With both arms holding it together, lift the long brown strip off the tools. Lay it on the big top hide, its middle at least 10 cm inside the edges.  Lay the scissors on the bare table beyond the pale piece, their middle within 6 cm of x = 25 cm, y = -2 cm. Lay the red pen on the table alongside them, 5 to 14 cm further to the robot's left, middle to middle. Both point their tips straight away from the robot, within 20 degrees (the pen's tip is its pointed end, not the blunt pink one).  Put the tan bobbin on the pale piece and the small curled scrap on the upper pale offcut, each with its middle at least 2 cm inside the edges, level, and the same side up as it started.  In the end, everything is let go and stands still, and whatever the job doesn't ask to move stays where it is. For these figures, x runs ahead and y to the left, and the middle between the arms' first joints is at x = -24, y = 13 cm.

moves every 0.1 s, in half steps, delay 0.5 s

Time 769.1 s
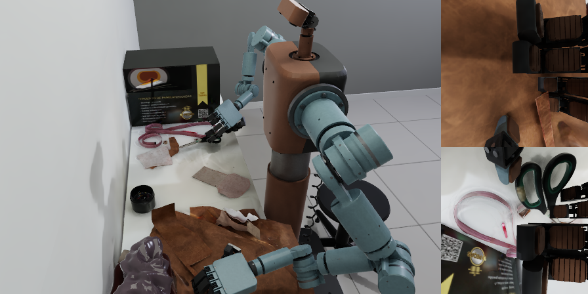C534 R493721607454579542579514560067e537635679 L493726406489599512429500430045e607680398

R463490435 L502488500
R453490420498502500500 L500486500500500498496
R445494403498504500500 L500490500500500500504
R442500394498506498500 L500494500500500500507
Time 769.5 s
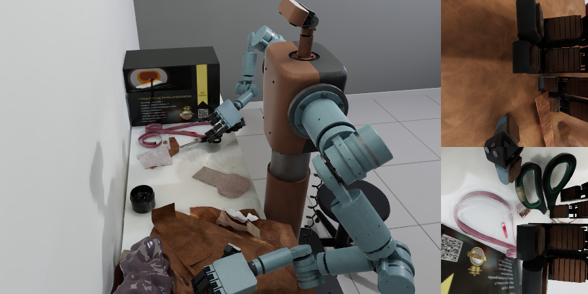C534 R492721606454578543579514560067e536637678 L493726406488599512429500430047e607680398

R444504393496506498500 L500498500500500500517
R441506386496506500500 L500498500500500500515
R441506386498506500500 L500500498498500500522
R441506386498506498500 L500500500500500500517
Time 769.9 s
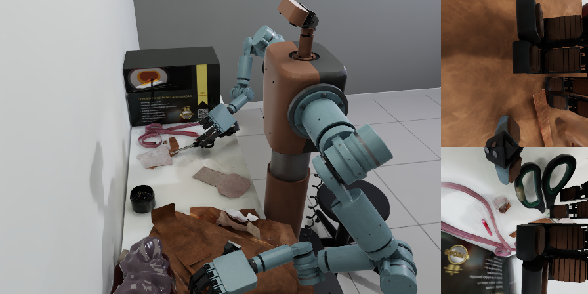C534 R481719590455577544580514558067e529644673 L493724407489599513429501430060e608679398

R449510401496506500500e464552415 L500500500500500500518
R458514416e475542422 L500498500500500500513
R474526445 L500498500500500500505
R482530466
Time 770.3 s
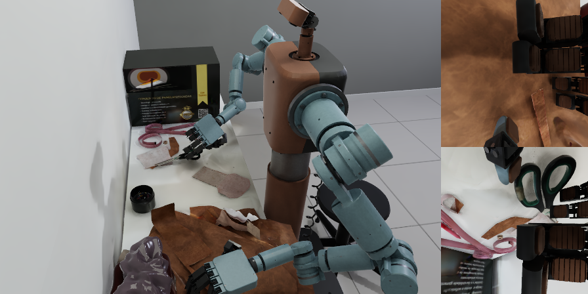C534 R466721565458578547584514553066e517660657 L493723407489599512429501430083e608679398

R488522482
R495514489
R500506496500502500510
R500500498500502500510
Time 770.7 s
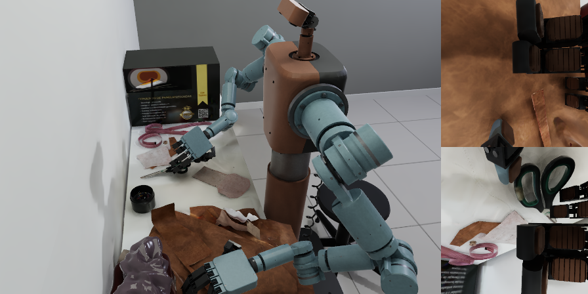C534 R458725550459578546585515551066e511668644 L493723407490599512429501430098e608679398

R500498498500500498516
R500496500500500500513
R502486500500500500513
R500478500500500500509
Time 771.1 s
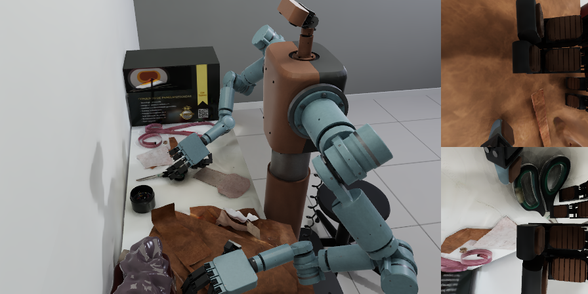C534 R457728549458578547585515551071e510669640 L493723407490599512429501430098e608679398

R503470506498506500505
R504462515498510500500
R512474536492526499500
R513486556488542503500
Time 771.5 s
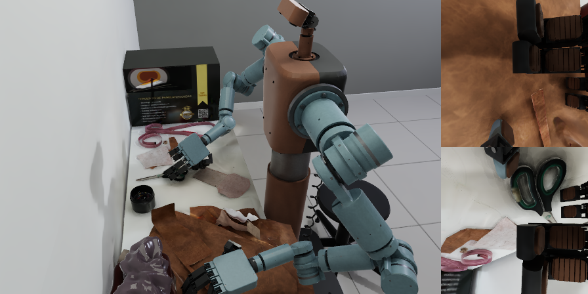C534 R457726548459578547585515551089e510669640 L493723407490599512429501430098e608679398

R522498565488548501500
R522500567488550501500
R522500569486552502500
R522500567486550502500
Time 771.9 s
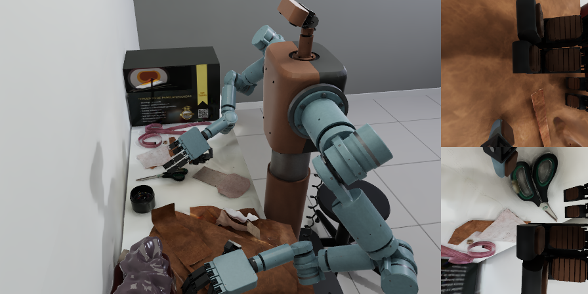C534 R457719552463579549590517541091e514671641 L493723407489599512429501430099e608679398

R522500569488552503500
R520500569488552503500
R520498567488552503505
R520498571488552503505
